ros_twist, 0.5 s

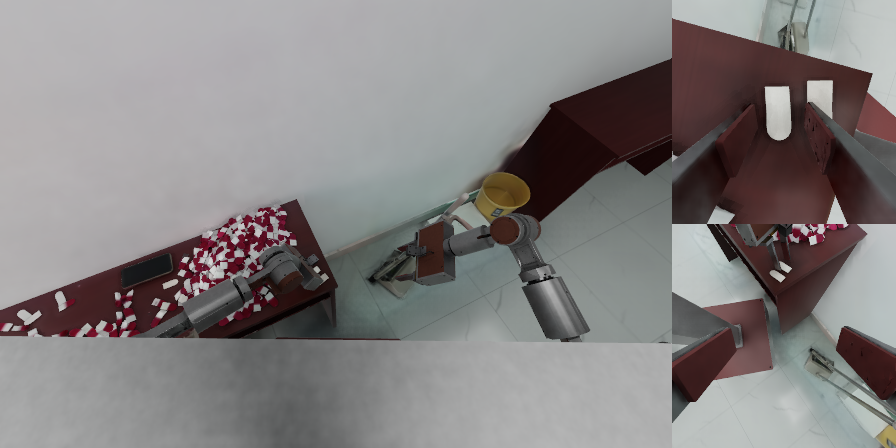R 389 -182 199, 9 56 -82, 99 -17 -1, 84. L 428 90 25, 23 -26 -94, -75 -66 0, 39. Base. Camera 63 -1 974, 51 1 -86, 1 -100 -1

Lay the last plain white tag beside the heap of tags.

right_twist: {linear: {x: 0.000, y: 0.000, z: 0.000}, angular: {x: 0.00, y: 0.00, z: 0.00}}
right_gripper: {position: 0.084}
left_twist: {linear: {x: 0.004, y: 0.002, z: 0.038}, angular: {x: 0.00, y: -0.01, z: 0.00}}
left_gripper: {position: 0.043}
cmd_vel: {linear: {x: 0.000, y: 0.000}, angular: {z: 0.000}}
